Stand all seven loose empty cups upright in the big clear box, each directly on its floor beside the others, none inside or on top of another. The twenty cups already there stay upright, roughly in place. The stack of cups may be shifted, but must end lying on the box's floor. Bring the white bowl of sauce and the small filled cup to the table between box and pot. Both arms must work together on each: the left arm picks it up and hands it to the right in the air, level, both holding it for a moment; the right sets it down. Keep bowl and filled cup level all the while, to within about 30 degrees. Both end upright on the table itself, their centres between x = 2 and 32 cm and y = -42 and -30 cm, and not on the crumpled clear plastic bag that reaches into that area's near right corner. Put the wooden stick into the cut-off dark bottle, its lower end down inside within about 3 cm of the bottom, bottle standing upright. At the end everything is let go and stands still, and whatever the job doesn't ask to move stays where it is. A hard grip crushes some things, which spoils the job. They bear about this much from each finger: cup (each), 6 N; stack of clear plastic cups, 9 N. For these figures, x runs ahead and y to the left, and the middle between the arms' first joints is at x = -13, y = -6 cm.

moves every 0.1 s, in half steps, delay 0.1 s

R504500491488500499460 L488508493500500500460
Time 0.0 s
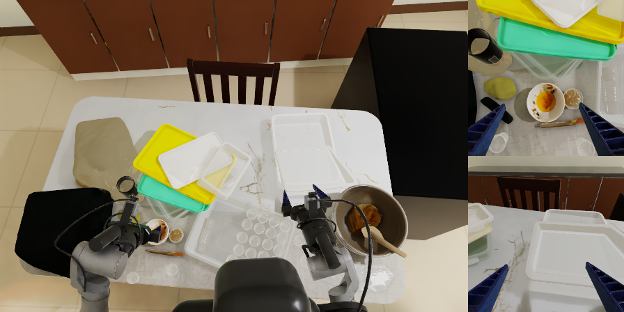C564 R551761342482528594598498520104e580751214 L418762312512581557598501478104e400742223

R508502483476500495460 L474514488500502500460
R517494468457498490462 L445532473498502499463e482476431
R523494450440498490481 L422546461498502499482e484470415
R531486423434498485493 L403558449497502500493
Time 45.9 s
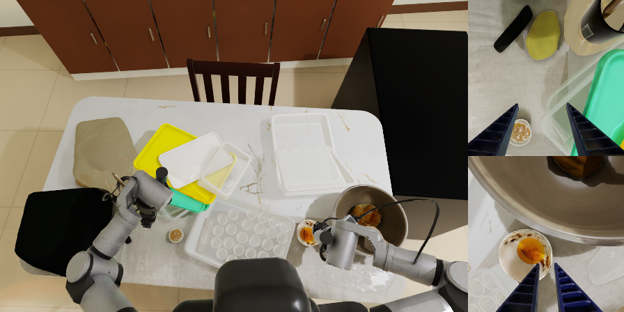C564 R572784300511595528561516423022e621694253 L419782322481598501504500600068e399720264

L535512464503458450500
L540514463507458448500
L540514463513458450500
L542512461515458451500e464520385
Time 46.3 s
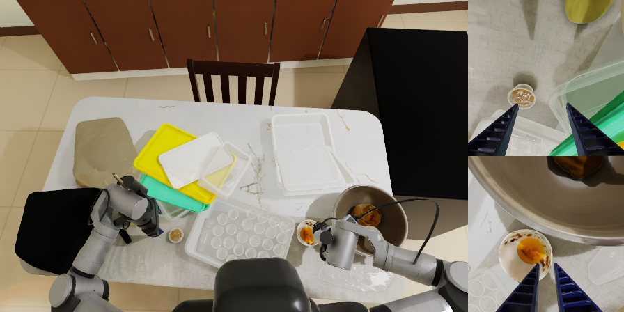C564 R572784300511595528561516423022e621694253 L427785316515599504476500597068e392722252

L539510462516460455500e475522376
L535512464518462459500
L529510472516472469500
L517506480511480478500
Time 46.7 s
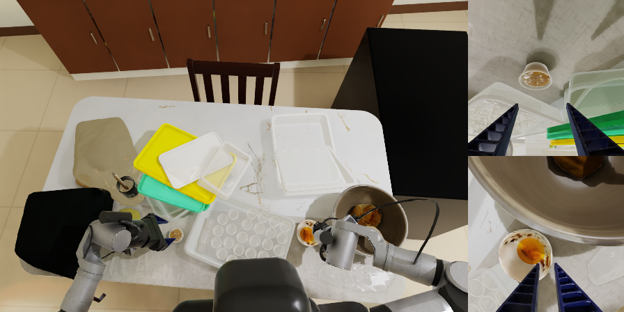C564 R572784300511595528561516423022e621694253 L436788308543587525449500586068e389728228

L508500493507492490500
L501500496
L500496503
hold
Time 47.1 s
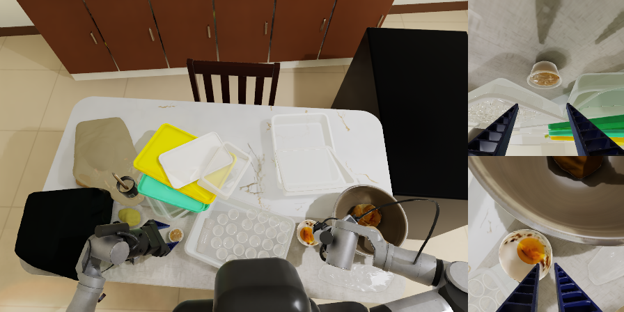C564 R572784300511595528561516423022e621693253 L437788307546584529446500584068e390730221

hold
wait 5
R496482499500496500540 L499516502500492500500
R490462500500490500540 L500534503500484500500
R470452503496466502531 L506554495498488499500
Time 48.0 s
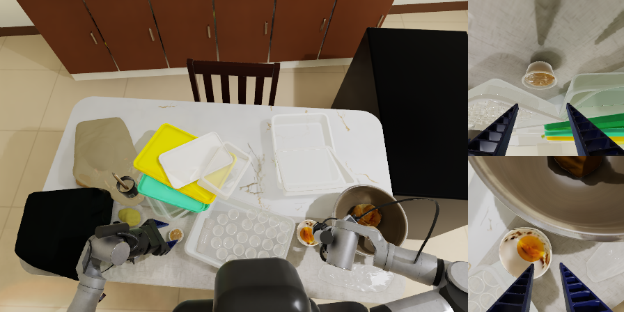C564 R571780300510596527564515425055e621692254 L436790308543584533441499580068e391732220

R450452503493446502513 L506562495498494499500
R439460504492438504500 L502548494
R436472502490434503500 L502530494
R436482505492434501500 L500516497498498499480
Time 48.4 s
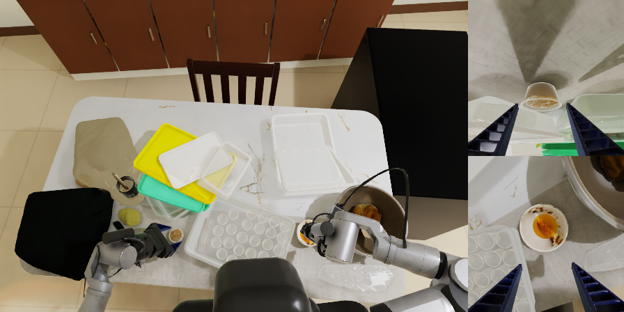C564 R559772299497598521591512460067e619691259 L437799308542584534439499579068e394735218

R438486503490434500500 L501510496498498499480
R437490500491434498500 L502506497498500499489
R436494502492434497500 L501504496
R436498499495432496500e446542562 L501492496
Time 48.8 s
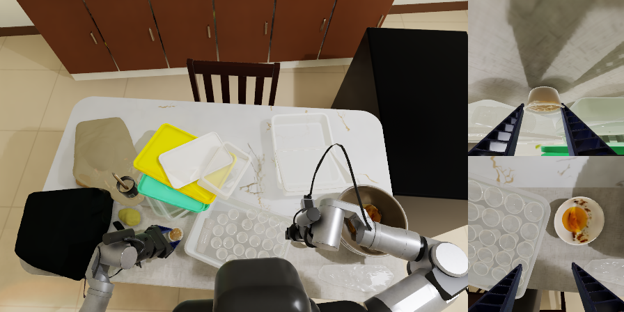C564 R548771299490599512600509503067e613697269 L437800308543584534438499579052e394735218

R436498502500434497500e444534558 L501480496
R436498499504434498500 L507448498500502500506
R436498499508434499500 L512424497
R436500499512434504500 L538412493500512500500
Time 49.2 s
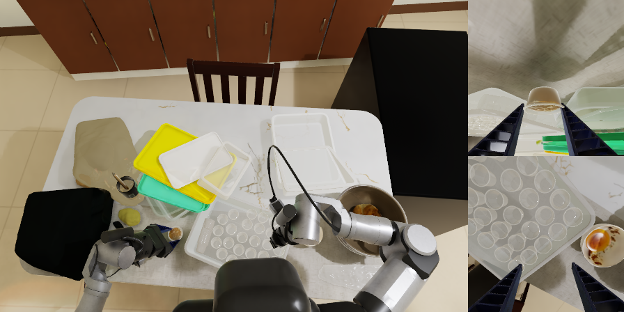C564 R532770298487599507582507556067e602703280 L438790307543584533438500579052e392733220

R437500500514436508500 L562412487500520500500e492492534
R438500496516438512500 L592430484503528500500e505506549
R438500496517438518500e497502500 L614450481503534500500
R441500495515440524500e515506486 L626476475500538500500
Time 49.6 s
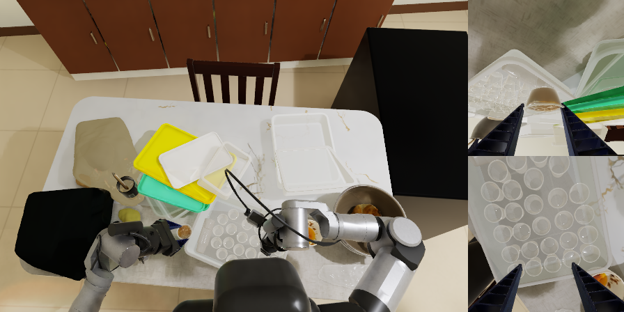C564 R521770298476597510551504586067e597706283 L452777305547584527451500587052e391732227

R445500496514442528500 L628490476500538500500
R447500497512446531500 L628500473498538499500
R450500497508450533500 L628502473498538499500
R466502499502466524500 L610510477498532499500e565532567
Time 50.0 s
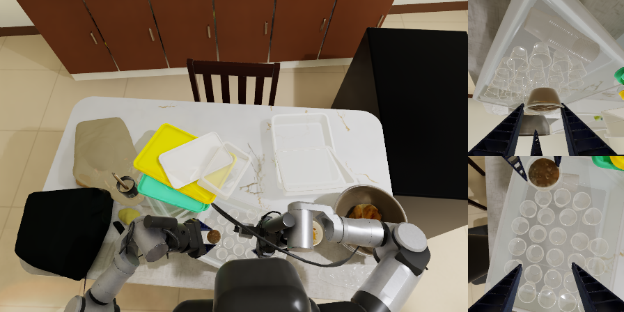C564 R508769297453588503508500600067e601707280 L478774300553584513477500597052e398736243

R480504503501480516500 L593514480500528500500e564528551
R490502503501490508500 L561518486499518502500
L534518491497510500500
L511514496
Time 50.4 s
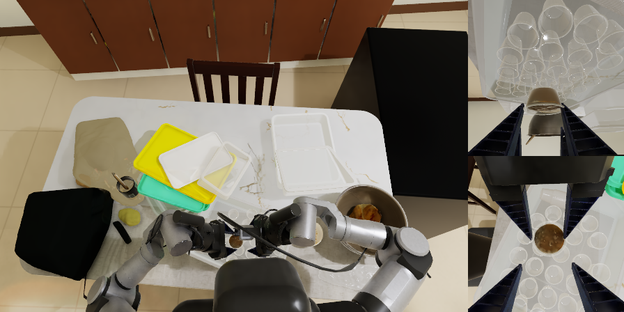C564 R504770297444583497494499600067e602709278 L495777297554584504494500600052e409741253

L504506498
hold
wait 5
R493510500
R483522500
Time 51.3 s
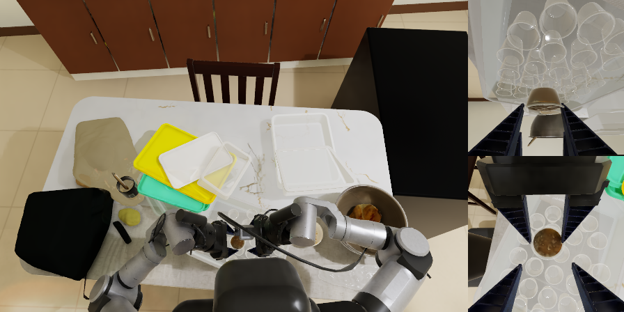C564 R504770297444583497494499600067e601711278 L495778297554584503494501600052e410741253

R475534496
R472540497
R481532496
R490520497
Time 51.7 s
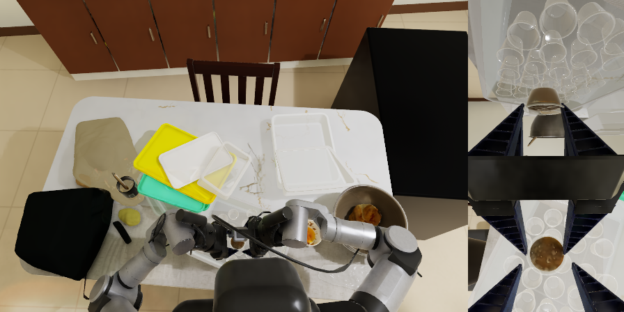C564 R499776297444583497494499600067e598714279 L495778297554584503494501600052e410741253

R496510499
R498502499
R498500499498500499480
R500502500498500499480
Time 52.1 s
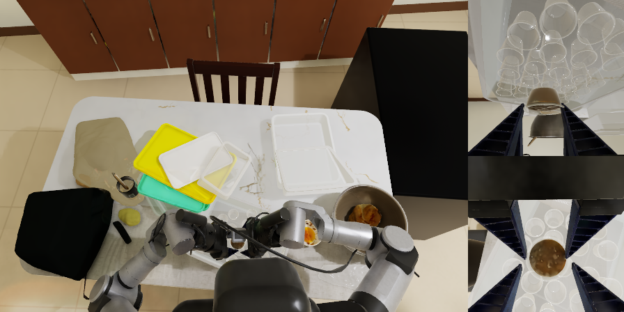C564 R498778297444583497494500600059e597716279 L495778297554584503494501600052e410741253

R499500502500500500489
hold
hold
hold
L500500500500500500514
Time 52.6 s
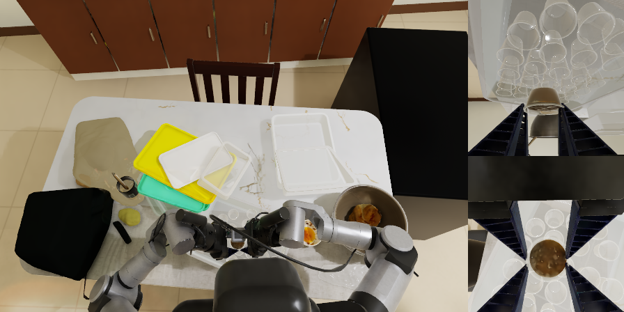C564 R498778297444583496494500600050e597716279 L495778297554584503494501600052e410741253

L500498500500500500512
L493480500500500500506
L486462499
R513500500500506500500 L473446502503502502500
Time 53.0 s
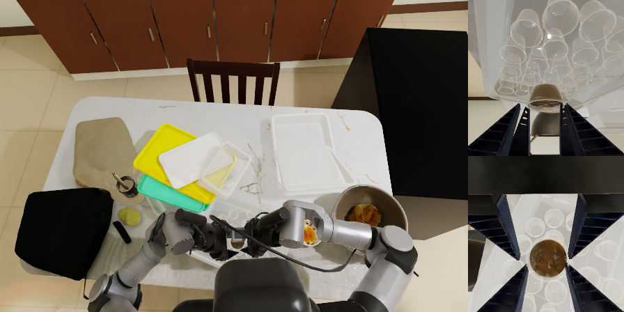C564 R498778297444583497494500600050e598715278 L495774296555584502494501600063e409739255

R526500502500510500500 L468438503
R558502503500520500500 L437454510502516524500
R581500509500528500500 L406472515503528542500e472408577
R608502503498536499500 L395484523507534550500e473396572
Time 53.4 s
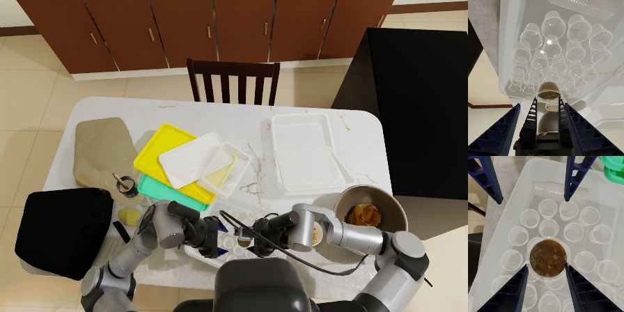C564 R509778298444583505508500600050e606710271 L482765297541591497507500600063e405730263

R620500500500542500500 L388494523509538557500
R626502482500542500500 L389496521512538557500
R624502468498542499500 L389496521516538555500
R621504453498540499500e535372406 L390498520522540554500e475416514
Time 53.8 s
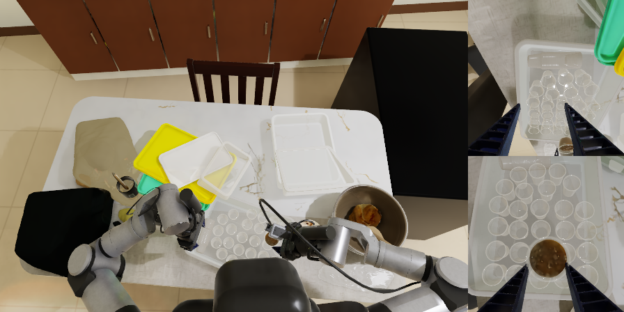C564 R535778297448583523539499592050e620693253 L459764301501600500535500594063e402712272

R616506442498538499500e506346432 L390498520525540554500e470418503
R604524435496534499500 L392498517528538549500
R592542434496528499500 L398498516529538544500
R570568447496522499500 L426500505520528533500
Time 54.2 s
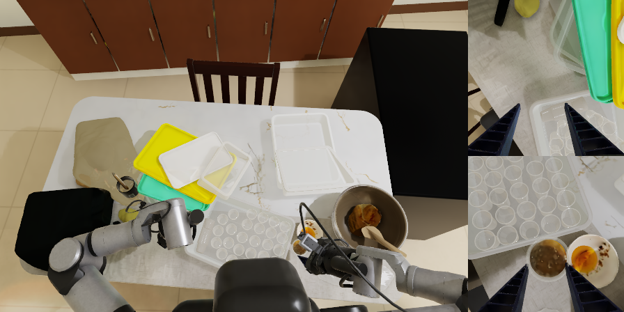C564 R553780290455582535559498581050e622673242 L439764306471593522558498582063e397701272

R558588456496518499500e514552478 L454502498513518520500e479464484
R537584468494512501500 L477500500506510509500e489462494
R514562485497506500500 L490498500
R504540498
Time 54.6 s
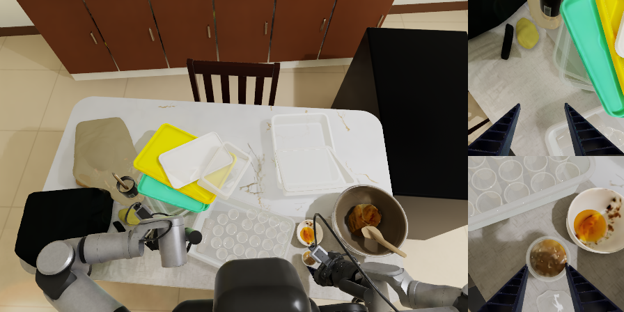C564 R562796283458583538566500575050e624680239 L431764306463587533567500574063e393694269

R503530500
R503518500 Le504466505
R503510500 Le504458508
R502506501498500499513 L497498500
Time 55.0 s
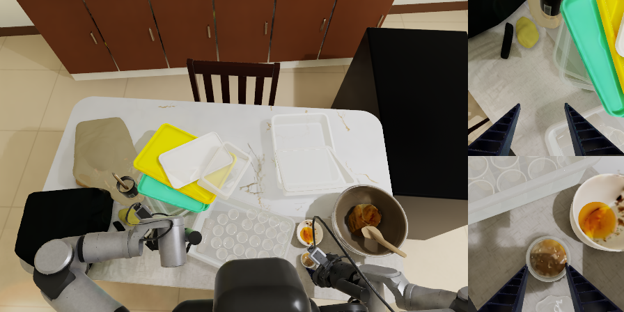C564 R562800283458583538567500574050e625686238 L430764306463587533567500574063e393692269

R500504500498500499513 L501500498
R502480501500500500508
R503456500 Le505462506
R487426520491498488500 Le508458506
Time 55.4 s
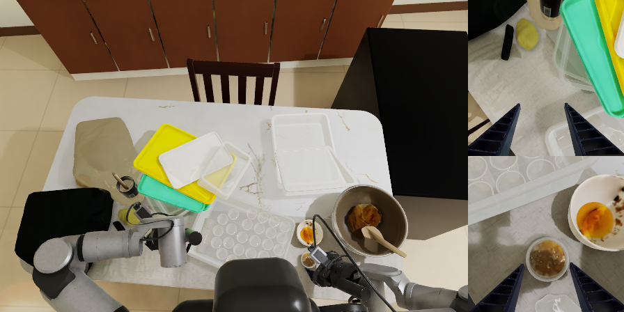C564 R562797284458583537567500574062e624684239 L431764306463587533567500574063e393690270

R473408540480498477500 L496498502
R464412548480498477500e491490538
R462420541478496476500e496524542
R465444524485494486500e497526530 Le505474504
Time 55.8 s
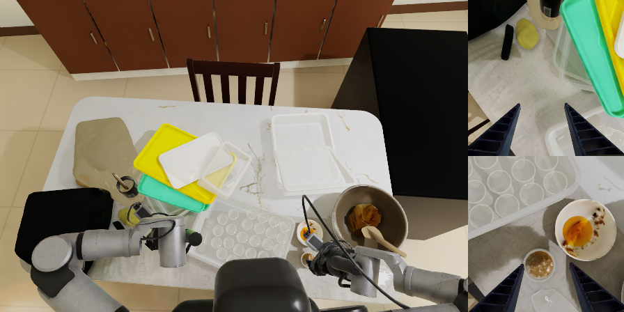C564 R561786290469590530569499572062e623677244 L430764306463587533567500574063e394686270

R476470512495492496500 Le505476504
R495494504
hold
hold
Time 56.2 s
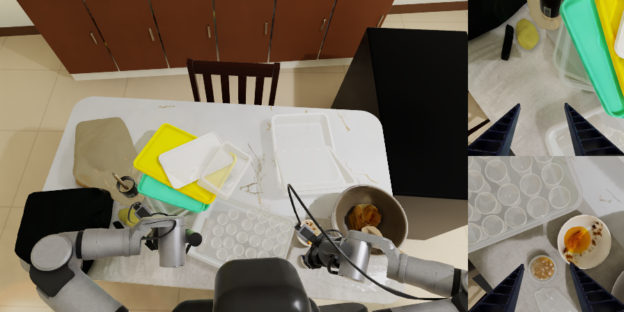C564 R557780292472593525566500575062e623680247 L430764306463587533567500574063e394684271

hold
hold
hold
hold
